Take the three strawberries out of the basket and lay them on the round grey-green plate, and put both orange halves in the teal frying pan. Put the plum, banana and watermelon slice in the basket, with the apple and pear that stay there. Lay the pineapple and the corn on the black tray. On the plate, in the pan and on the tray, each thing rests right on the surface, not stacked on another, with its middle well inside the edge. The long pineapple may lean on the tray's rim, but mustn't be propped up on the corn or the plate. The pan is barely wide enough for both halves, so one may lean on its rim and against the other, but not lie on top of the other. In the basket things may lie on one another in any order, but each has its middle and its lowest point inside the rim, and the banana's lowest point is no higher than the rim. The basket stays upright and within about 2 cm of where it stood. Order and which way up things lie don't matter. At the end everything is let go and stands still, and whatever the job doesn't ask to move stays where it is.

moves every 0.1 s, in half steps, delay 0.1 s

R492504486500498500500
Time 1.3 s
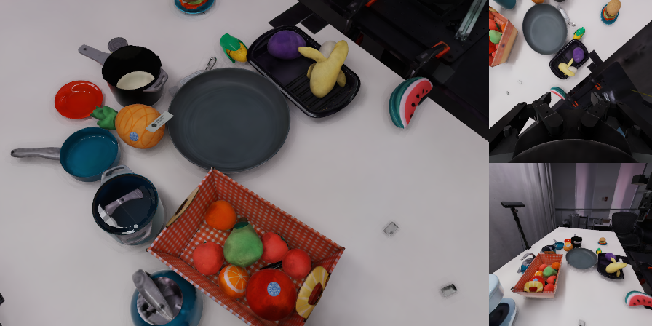C564 R555599397504600500502500600085

R485508472500496500500
R465518435500486500500
R449526409500480500500
R435534382500470500500
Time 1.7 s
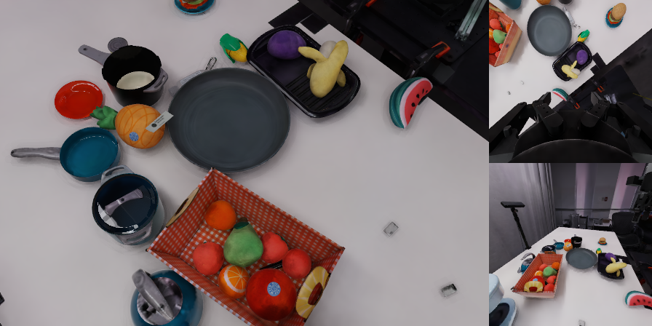C564 R551601389503600500497500600085

R432536377500466500500
R431538371498460501500
R429538372498456501500
R431538371498454501500
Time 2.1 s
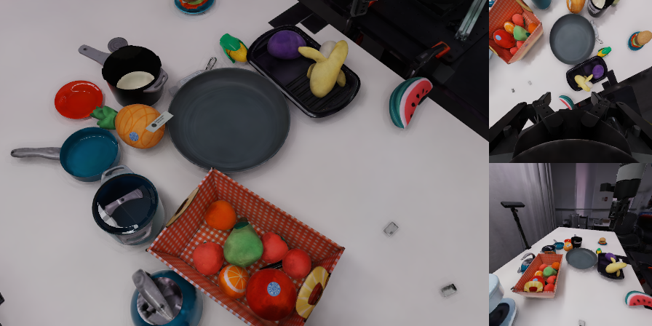C564 R539607367503600500475500597085

R431538371501452502500
R431540371501452502500
R429540372501452502500
R429540372500454500500
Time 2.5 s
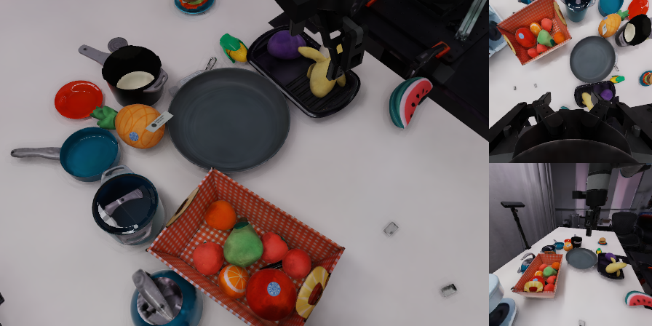C564 R526614344501600501448500585085

R429538372500454500500
R429540372500458500500
R432540373500462500500
R441536388500472500500
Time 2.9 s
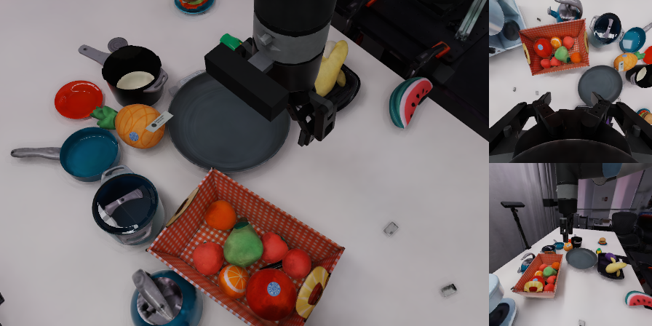C564 R512620320500600500426500568085

R448532403500476500500
R466524436500486500500
R477518455500490500500
R494510483
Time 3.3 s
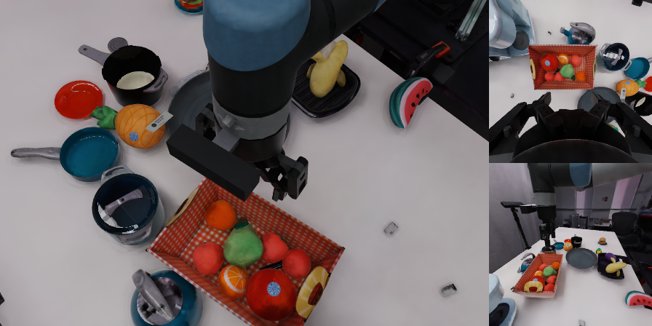C564 R503625304500600500418500557085

R498508492
R504506502
R503506501
R503506501
R501504502
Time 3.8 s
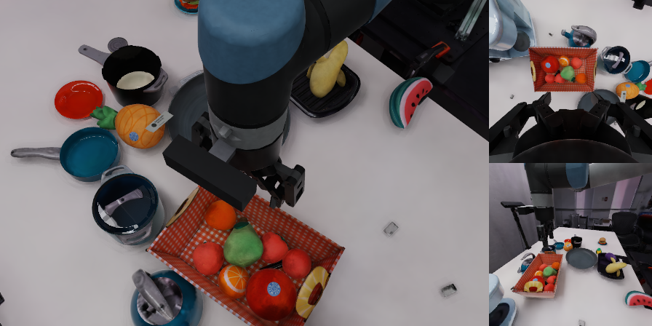C564 R503626302500600500417500556085

hold
hold
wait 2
R491510505496510500475
R482520509491520501475
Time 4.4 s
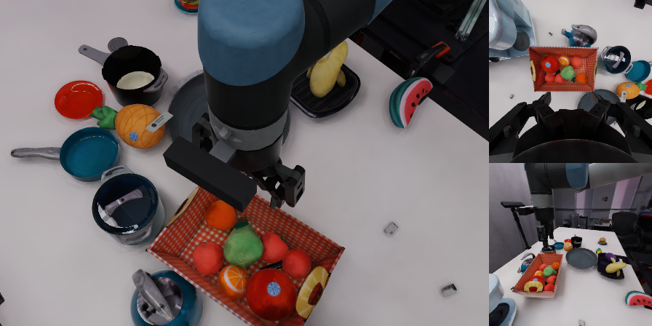C564 R503626302500600500418500557085

R466548509478548502476
R455566504467568504490
R453592491458584504500
R454602481456586505500
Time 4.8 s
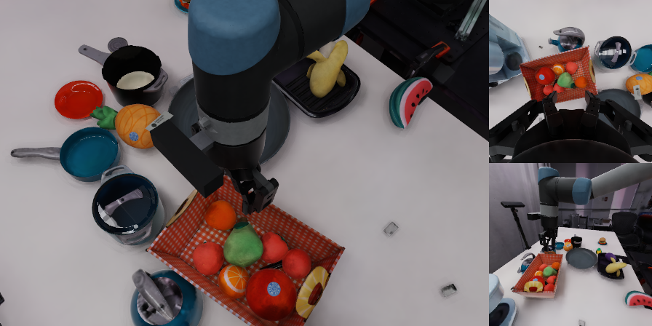C564 R497636303496599486439509578060

R463606473464570503500
R469602472473554502500
R479576478487530501500
R488554484491518501500
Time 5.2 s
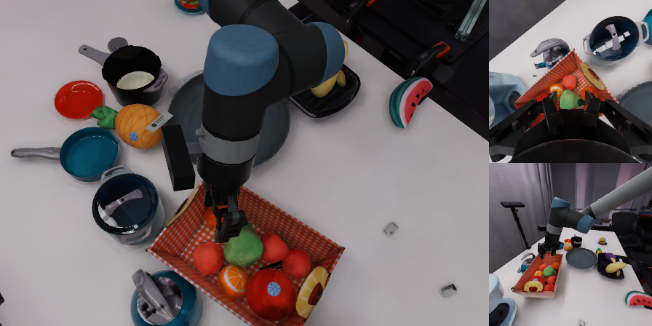C564 R490654299485594469474526593060

R496522493497506499500
R498510497
hold
hold
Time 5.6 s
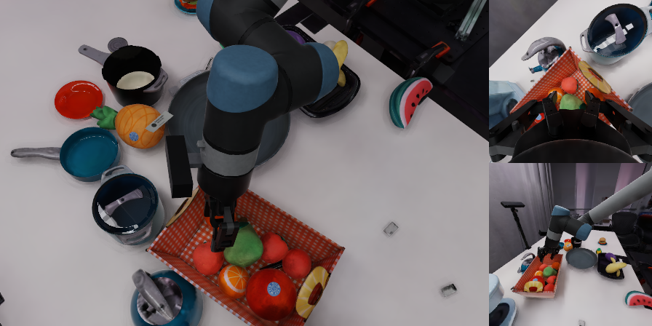C564 R490659297483593468479529594060

hold
R496512493
R493526488499502503500
R490542483
R489546481
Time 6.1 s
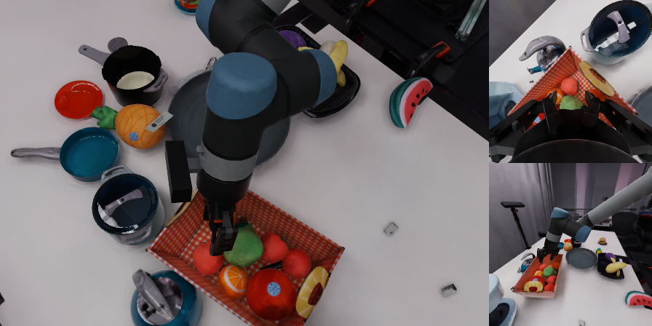C564 R489662296483593468480529594060

R489546481
R490542483
R492534486
R493530488
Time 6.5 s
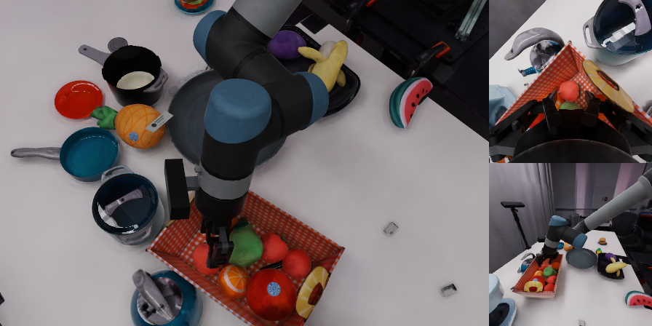C564 R487671293482593468480529594060

R494524490
R494524490
R496514493
R497508495
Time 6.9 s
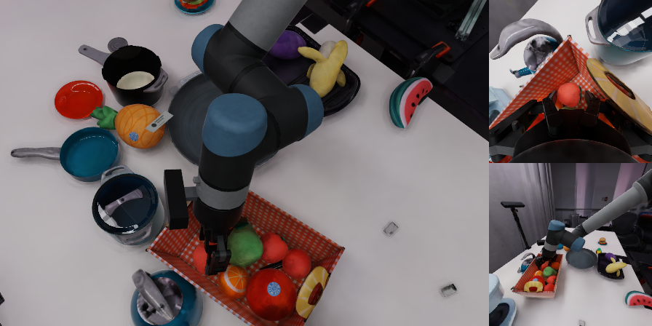C564 R486675292482593468480529594060

R500498496500500500460
R501494497500500500460
R501494497500500500460
R499494498498500501460
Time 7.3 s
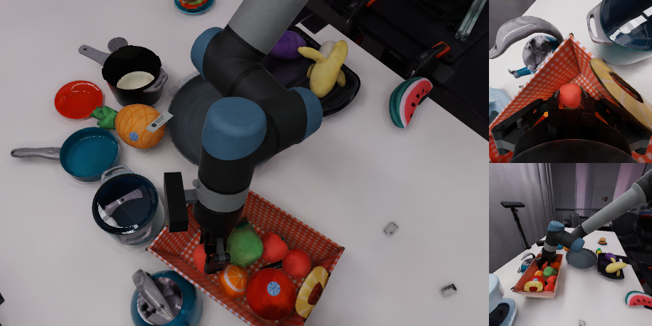C564 R486676291482593468480529594042

R499496498498500501461
R500496500500500500461
R500496500500500500461
hold
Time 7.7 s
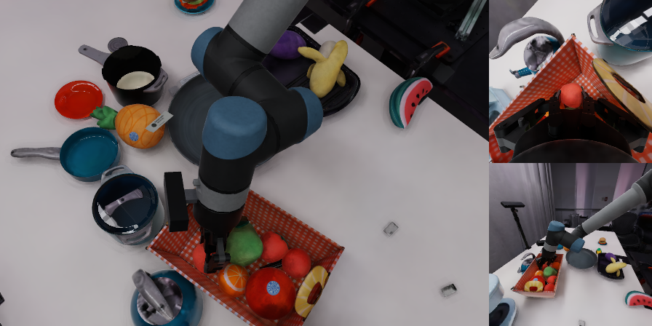C564 R486676291482593468480529594040

hold
hold
hold
R500482500
R500468500
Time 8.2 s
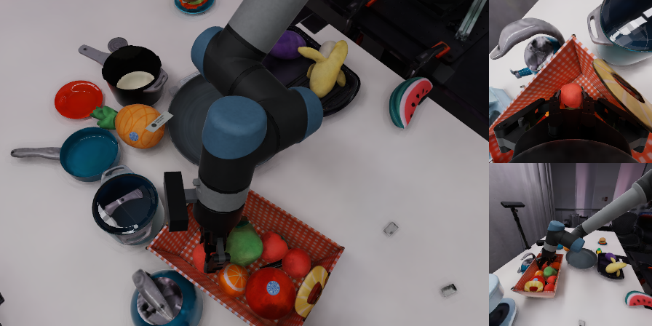C564 R486675291482593467480529594040

R500442500
R500428500
R498398501503500498490
R498380501506498499490
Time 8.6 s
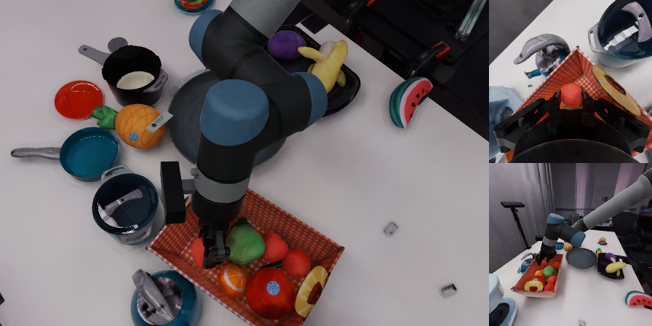C564 R486665291483593468480529594040

R499376517508498498490
R502388534510498497490
R506424571510498494490
R505452597513498494490
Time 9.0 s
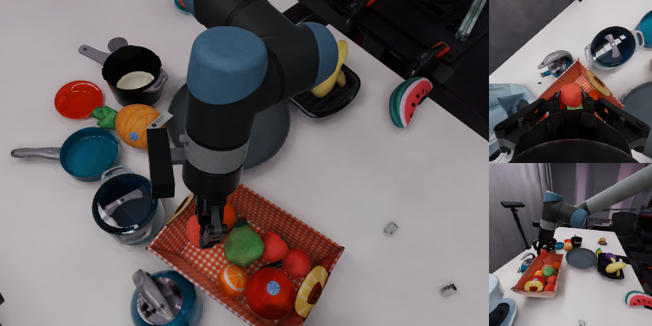C564 R487645296485595473480524595040

R508494629515498493490
R510512639515498493490
R513528649515498493490
R513528649515496493490
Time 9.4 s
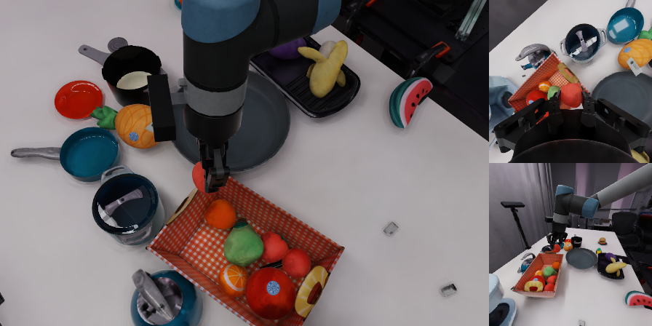C564 R489644318490598481479517596040

R511528648515496493490
R511528648514498492490
R512528647512498493490
R513530649513498494490
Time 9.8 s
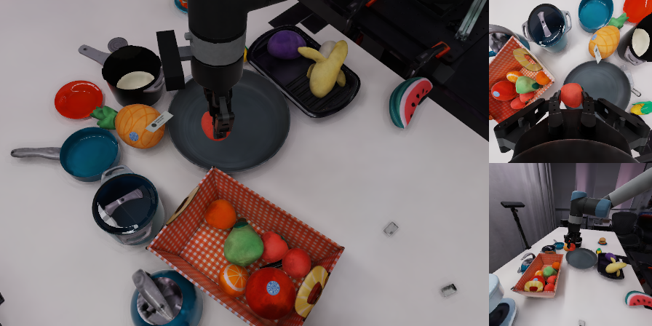C564 R491649345495599489478509597040

R512546638513498494490
R511560626513498494490
R506578587510498494490
R505584558509498495490
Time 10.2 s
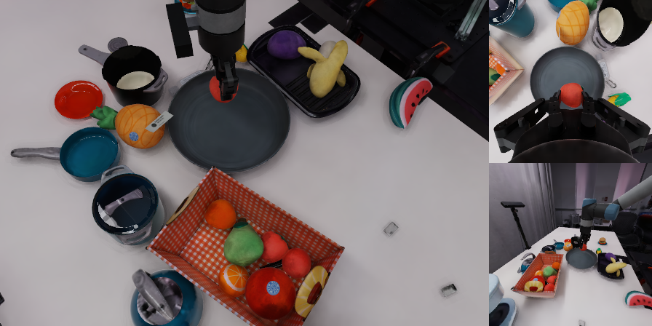C564 R493658368499600497477502597039

R500574523
R503560512
R501542502
R502538503
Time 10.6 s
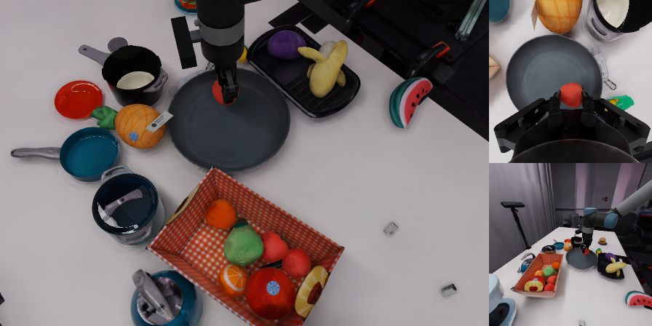C564 R494669373500600500477500597039

R501524502500500500521
R502514503500500500521
R501506502502500499521
R501506502502500499515
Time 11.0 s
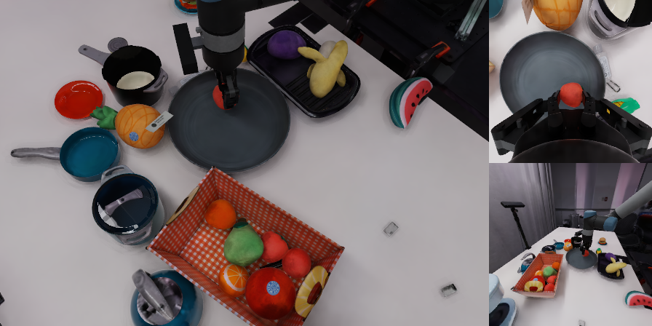C564 R494672373500600500477500597051

R501504502
hold
hold
hold
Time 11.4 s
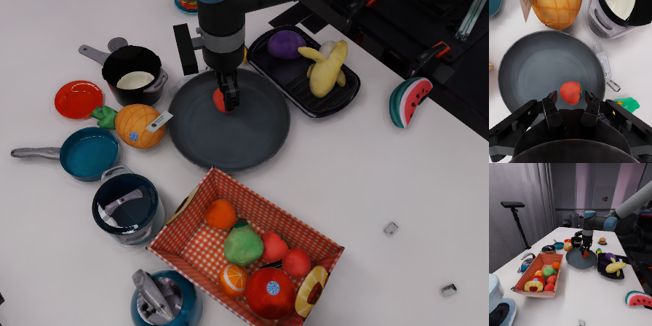C564 R494673373500600500477500597060

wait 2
R500484500
R500466500
R502438487500500500494
R502424476499498498494
R509428427501498497495
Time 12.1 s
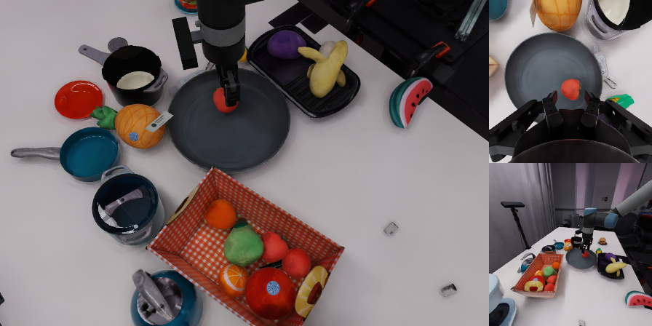C564 R494667373501600501477500597057

R518442388500498496500
R526462351501498495500
R528474347501496495500
R528484342501496495500
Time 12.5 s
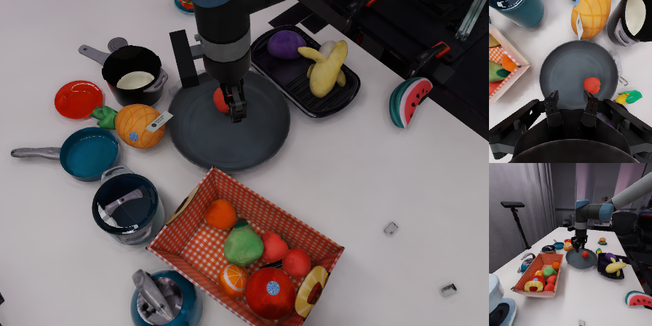C564 R498657353504600501475500597055

R528484342500496493500
R528484342502498492500
R530484341502498492500
R531488343501498495500
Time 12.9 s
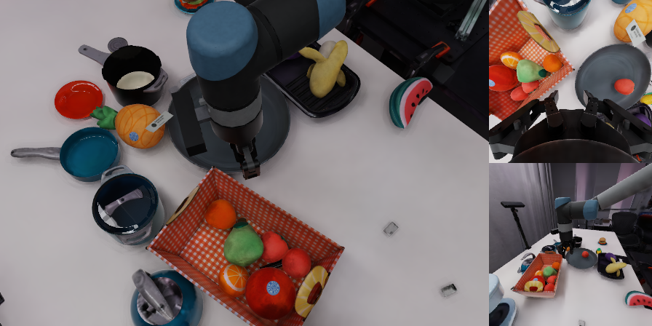C564 R503655325509600503473500596055

R531492343500496493500
R529512370501498495500
R527530395501498495500
R520542441
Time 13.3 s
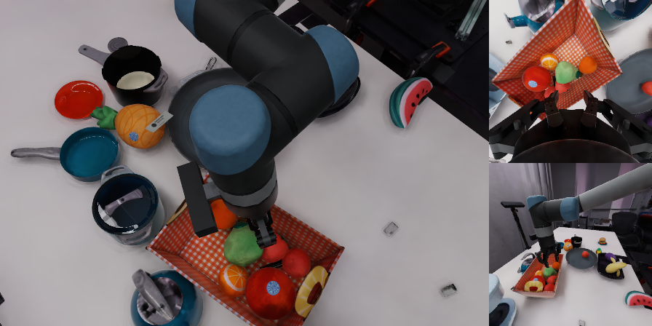C564 R508655299513599504472500596055

R514538468
R506522494
R504510495
R502500496
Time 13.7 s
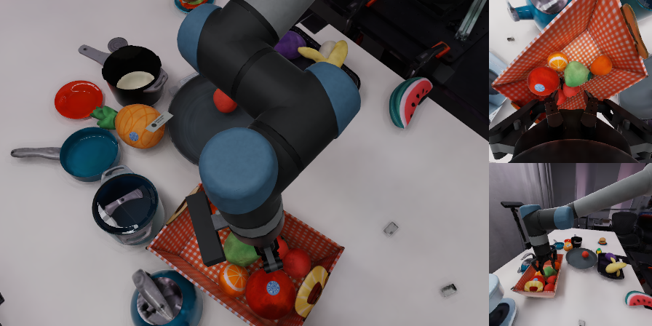C564 R510661294514599504471500596055

hold
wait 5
R501512502500504496500
R502524503499506494500
R503538505500508493500
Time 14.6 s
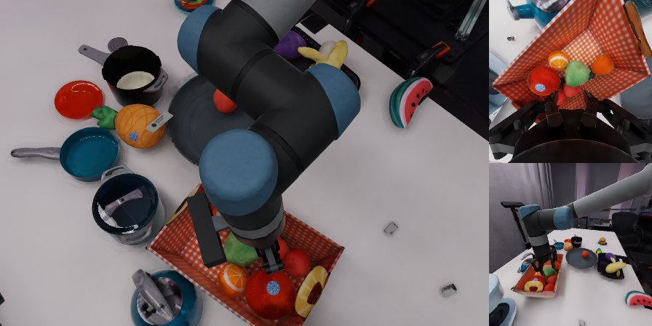C564 R511662294515599504472500596055

R506544506501506497500
R506544506
R506540506
R505534504
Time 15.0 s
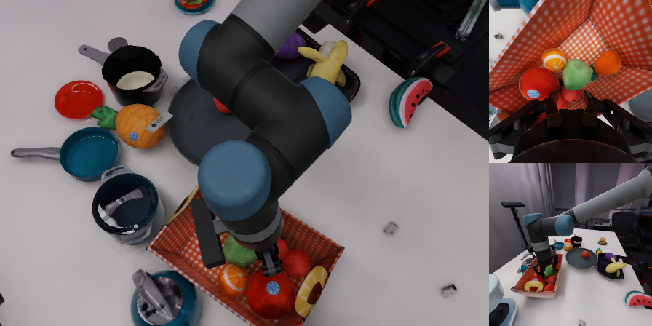C564 R511669294517598503475501597055

R505532504
R507528503
R507526503
R507520503
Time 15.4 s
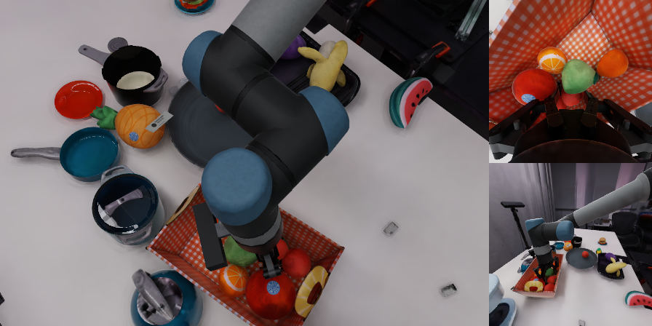C564 R512673294517599503476501597055

R505516504
R505510504502500499460
R505506504502500499460
R505506504501500497460
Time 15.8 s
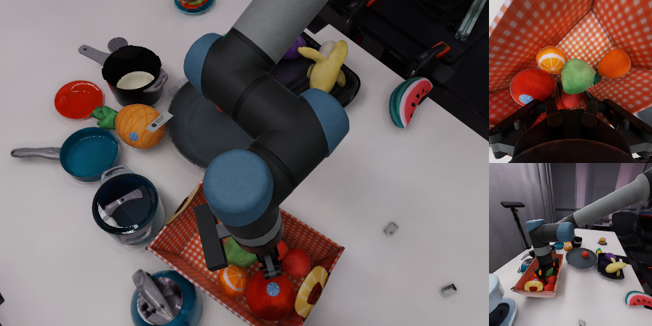C564 R512674294517599503476501597046

R504506502501500497461
R504506502502500499464
R502506503502500499464
R502504503500500500464
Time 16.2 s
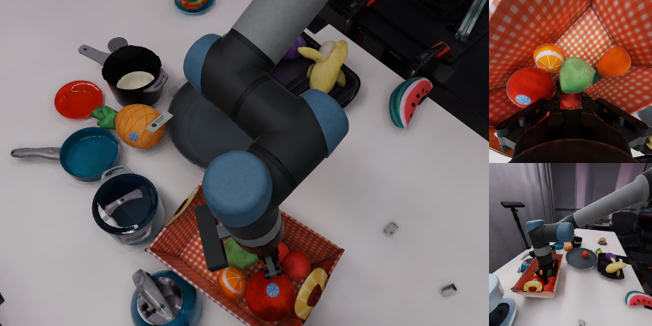C564 R512675294517598503476501597036

R501504502
hold
hold
hold
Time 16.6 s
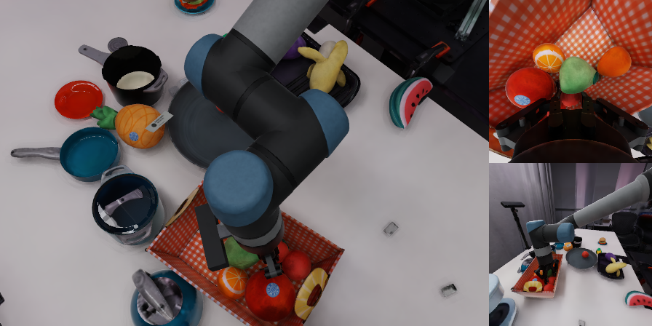C564 R512675294517598503476501597036

R502486503
R504468502
R505440501
R504420500500498500470
R500386500499496503479
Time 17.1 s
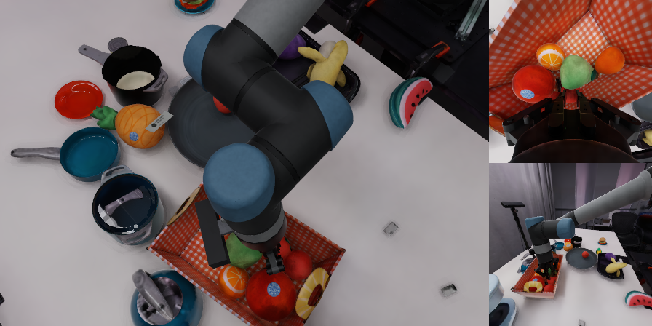C564 R513669295518598504476501597017

R498364501499496505488
R492370521498494508500
R490392541496492509500
R483440583496490509500
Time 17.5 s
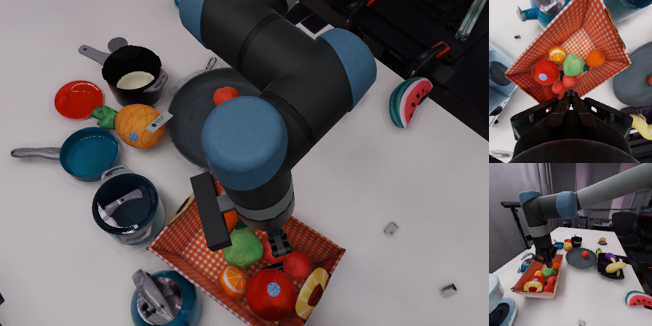C564 R513649297515599504473501596001

R479474609496490509499
R474514638497490511499
R472528643497490511499
R471538649497490511499
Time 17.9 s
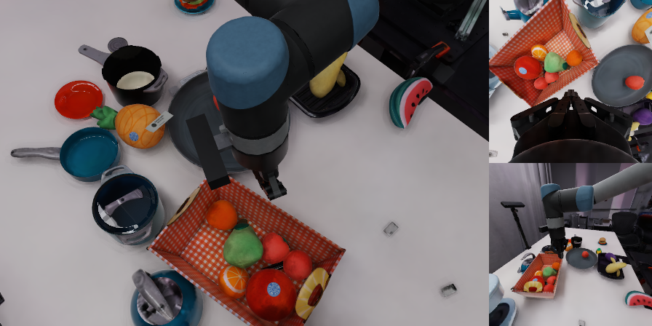C564 R510647317510599503467501594001

R471536649496492509499
R472542646496492509499
R474548645498492508499
R476560615498492508499
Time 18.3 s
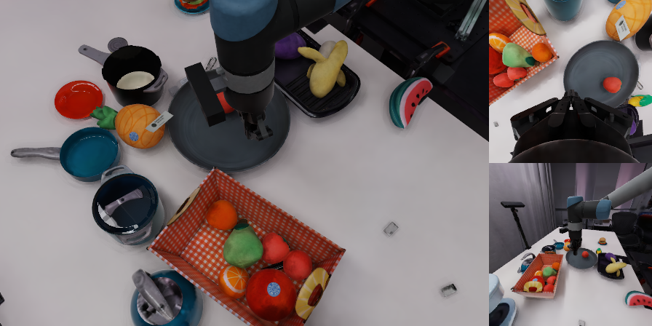C564 R505655343505600501461501592001

R481568589498494508499
R490564546499498505499
R496554524
R498540504
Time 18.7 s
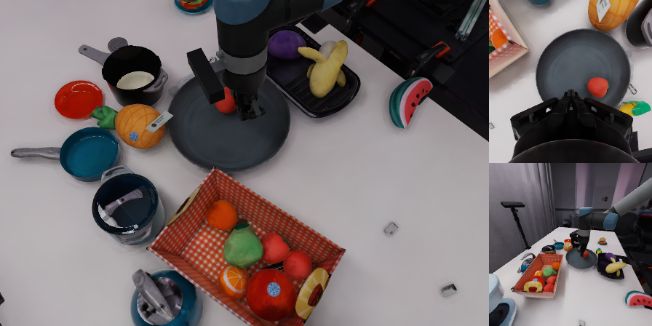C564 R503667357501600500459500591001

R498534504
R499518503500498500540
R499506503500498500540
R499498503500500500540
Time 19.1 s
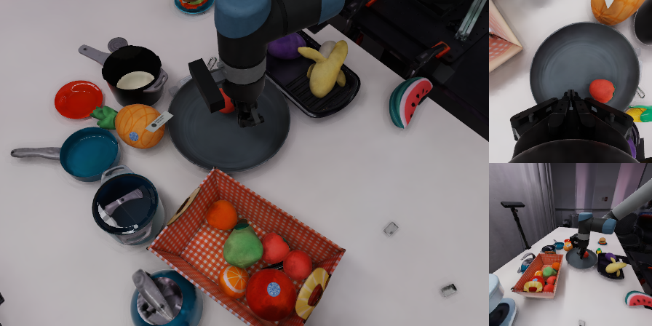C564 R502673358501600500458500591008

R499498503500500500540
R499498503500500500535
R499498503500500500524
R499498503501502502512
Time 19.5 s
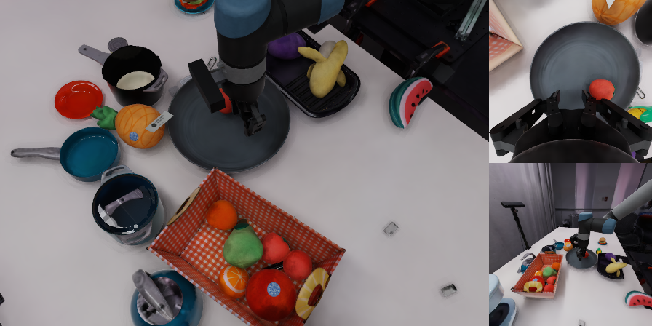C564 R502673358501600500458500591054

hold
hold
hold
hold
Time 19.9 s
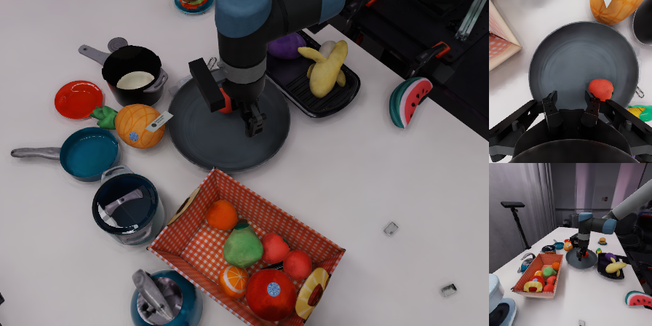C564 R502673358501600501458500591060

R499484498
R499470498
R500438493498498497500
R500416488494496494500
R505412457492494491500
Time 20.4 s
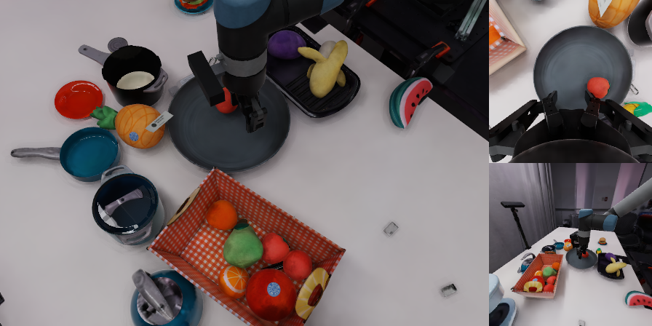C564 R503666358502600500458501591060

R509424431491494489500
R516450392489492486500
R519466374488490484500
R523484357487490482500
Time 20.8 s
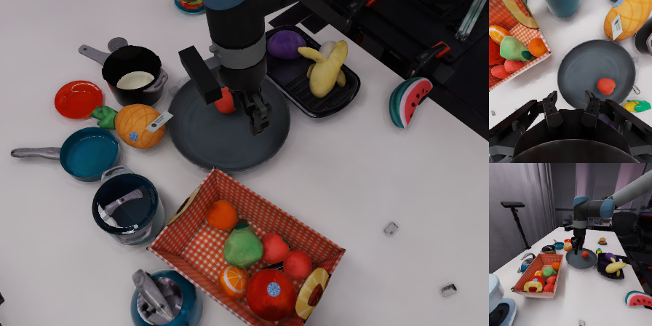C564 R505653344510599494454510588060

R523490357487490482500
R525494356486490481500
R524494359487490482500
R528500361490492483500
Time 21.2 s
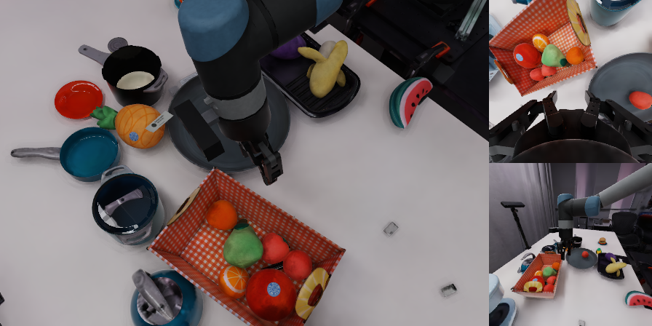C564 R509651319522597487451523584060

R529510363491492485500
R530530388492492486500
R531544413492494486500
R525546452495496491500
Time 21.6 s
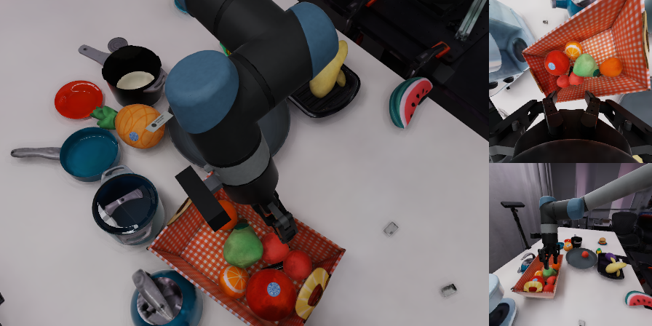C564 R514653296531593482449532580060

R517536473497498495500
R506520491
R504512495
R503508498
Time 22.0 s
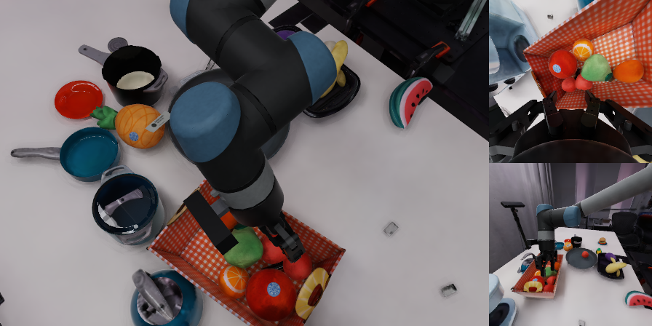C564 R517657292534592481449536578060

R503508498
R502508499
R501504497
hold
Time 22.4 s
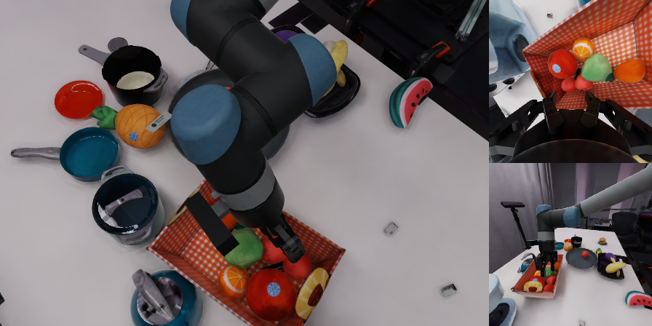C564 R517658292534592481449536578060

hold
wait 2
R503512498496498498500
R504522495493496493500
R509538492488496488500
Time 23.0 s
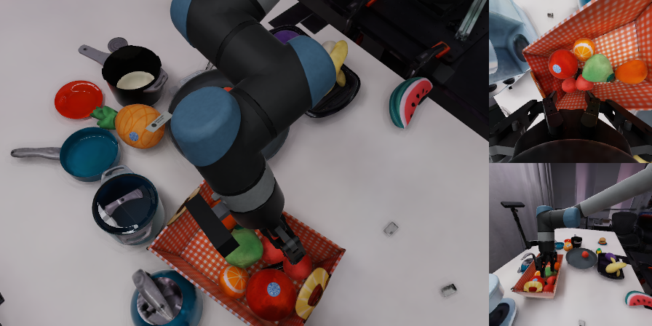C564 R517659291535591480449537578060

R511544491487496487500
R515548491491496494500
R515546491
R515540493
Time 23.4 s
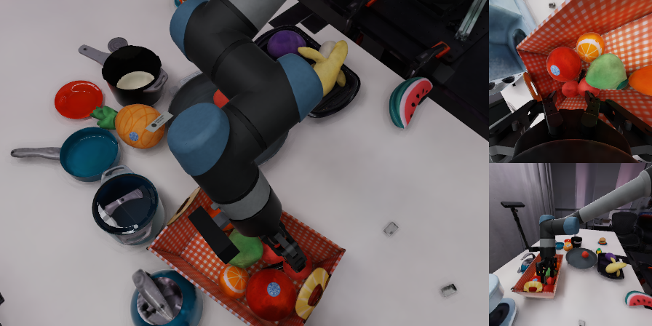C564 R520667289541588475449545574060

R515534493
R516532495
R516530495
R514526496
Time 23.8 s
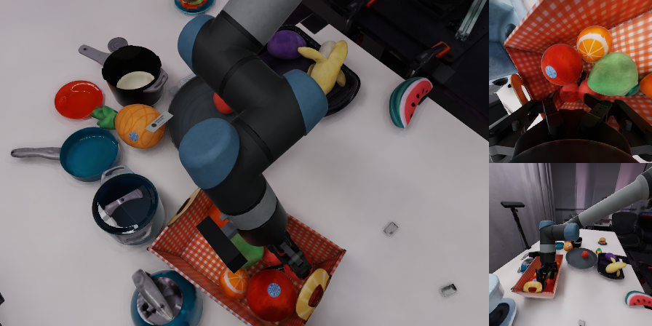C564 R522672288541588475449545574060

R514524496
R511518498
R507512500
R505508501501500497460
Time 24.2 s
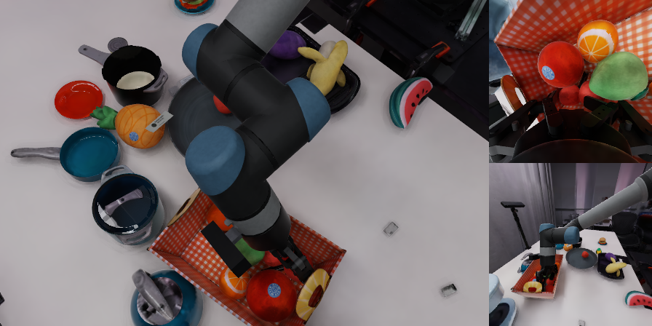C564 R523675287540588475449545574060

R507506503501500497460
R507506503501500497460
R507506503502500499460
R506506506502500499469
